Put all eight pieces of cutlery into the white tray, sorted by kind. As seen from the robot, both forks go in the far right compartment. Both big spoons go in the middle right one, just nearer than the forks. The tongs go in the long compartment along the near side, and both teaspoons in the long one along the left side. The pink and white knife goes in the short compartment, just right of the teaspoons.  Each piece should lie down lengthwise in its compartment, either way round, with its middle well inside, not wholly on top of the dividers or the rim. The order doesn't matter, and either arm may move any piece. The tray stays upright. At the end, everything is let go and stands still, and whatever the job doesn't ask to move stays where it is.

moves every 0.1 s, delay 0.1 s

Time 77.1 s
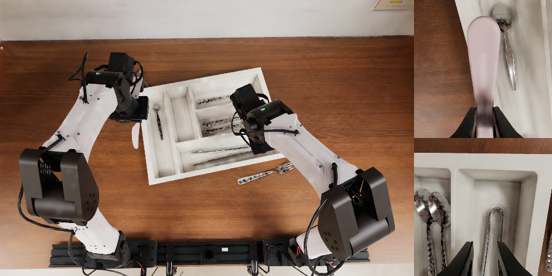C569 R541696324520595524526518405020 L448696340503599514600497499014

R512500479500498500500 L528492518503490502490
R513503477 L531492520503489503490
R514504473 L537493522503489503490
R512502478 L531494518503491503490
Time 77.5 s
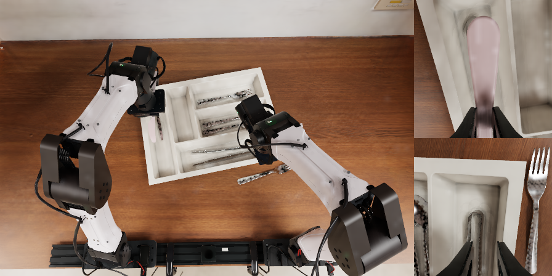C569 R545697316520595523527517405020 L461697345501599513600498507014

R511502481501498500500 L525493516503491503490
R510504483 L521492515503491503490
R510505483 L521492515504493503490
R508503486 L519493512503494503490
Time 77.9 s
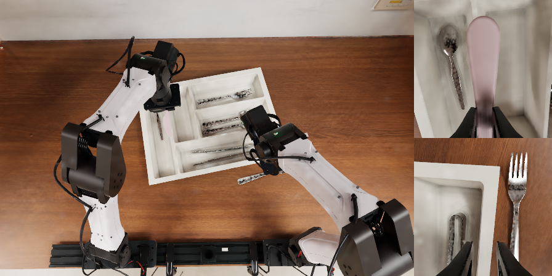C569 R547698311521595523528516405020 L470698349500599512599499513014

R507502488 L515493510503495503490
R507502490 L512492510504495502490
R506502491 L511492509504496502490
R506502491500499500500 L511491509503497503490
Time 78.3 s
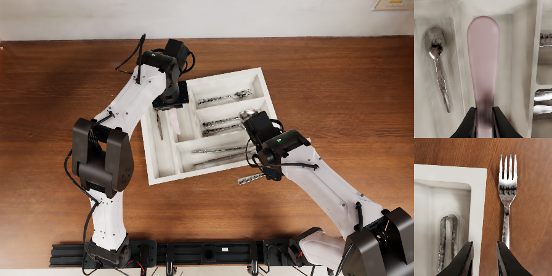C569 R549699308520595523528516405020 L474699351499599512598499518014

R506502491 L511492508503497503490
R506503490 L511493508504498503490
R506502491 L509492507504498503490
R505502493 L506491506504498503490
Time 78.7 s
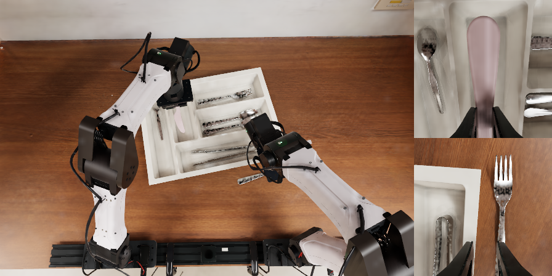C569 R549699307521595522528516405020 L477700352499599511598499519014

R504501494 L504491505503499503490
R504501494 L503491505503499503490
R504501494 L503492505504500503490
R504501495 L503491505504500502490
